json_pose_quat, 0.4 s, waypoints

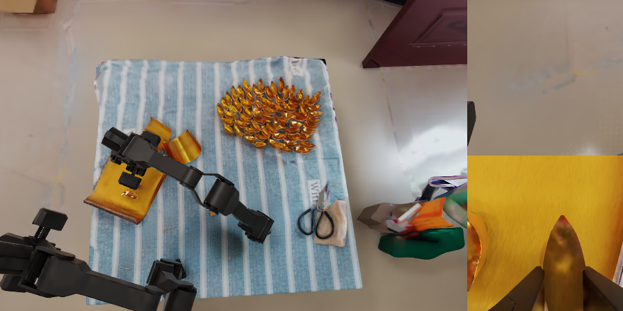R 370 106 105, 21 21 -96, 68 -73 -1, 17. L 233 398 301, 55 53 -64, 69 -72 -1, 86. Camera 13 -69 1062, 24 -12 -96, -44 -90 0
{"right": {"position": [0.370, 0.106, 0.105], "rotation": [0.061, -0.921, -0.360, -0.136], "gripper": 0.017}, "left": {"position": [0.233, 0.398, 0.301], "rotation": [0.161, -0.842, -0.337, -0.390], "gripper": 0.086}}

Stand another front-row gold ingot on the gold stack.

{"right": {"position": [0.362, 0.126, 0.084], "rotation": [0.064, -0.921, -0.361, -0.136], "gripper": 0.018}}
